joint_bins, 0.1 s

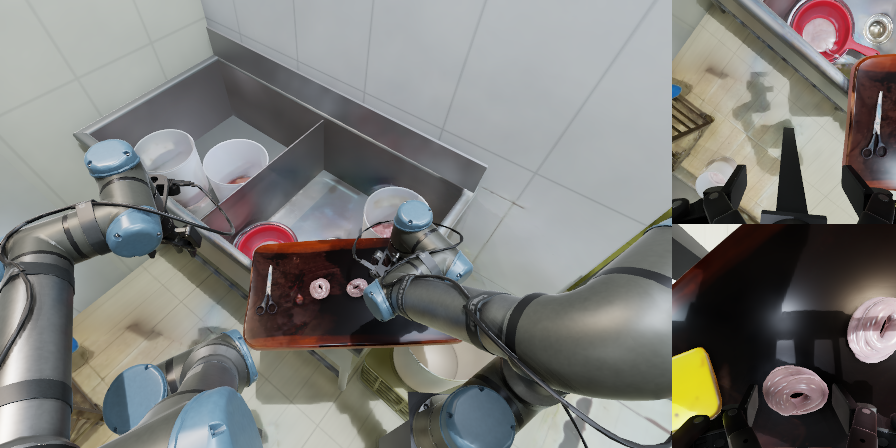R joints -53 -92 -140 -40 92 248, 350 -193 17, -6 2 -100, 52 86 -1, 72. L joints -60 -62 -130 -79 92 25, 306 337 199, 0 0 -100, 10 -100 0, 88. Camera -85 -48 939, 56 2 -83, 6 -100 2

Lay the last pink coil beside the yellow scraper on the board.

128 137 132 116 128 128 217 128 128 128 128 128 128 255
